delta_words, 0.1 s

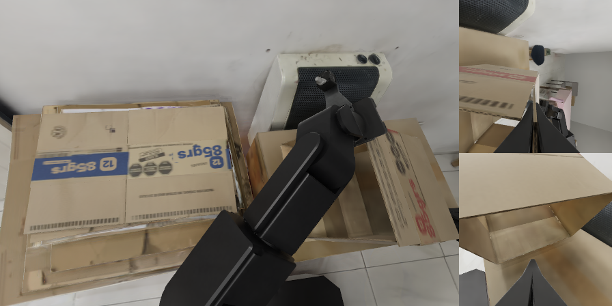R 581 580 117, -91 20 35, 36 -1 93, 0. L 312 408 246, 78 49 39, 52 -85 4, 2. Camera 733, 10 92 39, 99 -11 0

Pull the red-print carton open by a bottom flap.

R right 0 tipaway 0 L left 21 down 24 near 6 tipnear 2 ccw 1 tipleft 1 close 2
